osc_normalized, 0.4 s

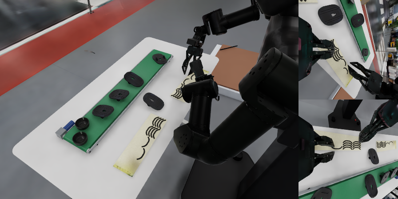R 363 -308 41, 5 46 -88, 99 -10 1, 20. L 329 -157 51, 58 -45 -68, -61 -79 0, 0. Camera 113 645 799, 33 -62 -72, -88 -47 0

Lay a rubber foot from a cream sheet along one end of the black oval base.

[-0.002, 0.079, -0.091, -0.001, 0.000, -0.027, 0.61, -0.089, -0.107, -0.147, 0.006, 0.019, -0.466, 1.00]
